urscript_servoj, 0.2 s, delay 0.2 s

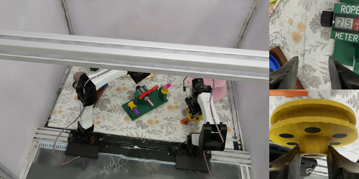R joints 6 60 52 -68 3 -22, 169 -307 139, 27 -2 -96, 44 -88 14, 32. L joints -46 102 100 -58 -15 9, 322 48 219, 56 -15 -82, -67 -66 -33, 38. Camera -585 -59 1262, 62 8 -78, 13 -99 0
servoj([0.1038, 1.0448, 0.9142, -1.1833, 0.0523, -0.3801]) # right
rq_move(160) # right
servoj([-0.7982, 1.7724, 1.7419, -1.0051, -0.2677, 0.1561]) # left
rq_move(144) # left

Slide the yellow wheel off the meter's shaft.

servoj([-0.1409, 1.2267, 0.9876, -1.3607, 0.0789, -0.5490]) # right
rq_move(255) # right
servoj([-0.7670, 1.6113, 1.4756, -0.9167, -0.5501, 0.3089]) # left
rq_move(142) # left
